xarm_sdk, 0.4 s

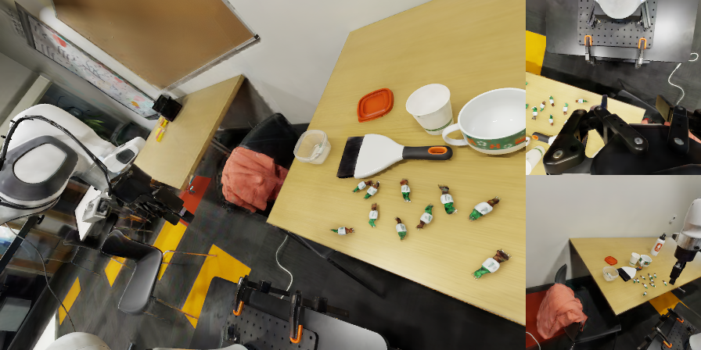R 300 46 364, -22 -9 -97, -6 100 -8, 74. Camera 214 -519 636, 38 71 -59, 25 -69 -67
arm.set_servo_cartesian([300.2, 45.8, 364.0, -175.5, -13.2, -177.7])
arm.set_gripper_position(724)

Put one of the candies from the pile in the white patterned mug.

arm.set_servo_cartesian([318.3, -11.2, 335.0, -175.8, -11.2, -175.2])
arm.set_gripper_position(669)
